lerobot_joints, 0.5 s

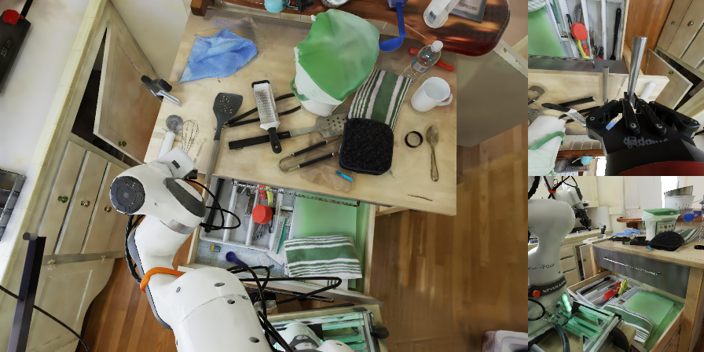R joints 51 11 -20 -117 -19 146 57, 582 316 110, 39 -3 -92, 20 98 5, 13. Camera 342 88 914, 23 -2 -97, -9 -100 0
{"j1.pos": 50.9, "j2.pos": 11.5, "j3.pos": -20.2, "j4.pos": -117.4, "j5.pos": -18.8, "j6.pos": 146.2, "j7.pos": 57.1, "grip.pos": 15}

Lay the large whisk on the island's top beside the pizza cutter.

{"j1.pos": 43.2, "j2.pos": 21.9, "j3.pos": -19.0, "j4.pos": -106.1, "j5.pos": -10.9, "j6.pos": 148.6, "j7.pos": 46.4, "grip.pos": 0}
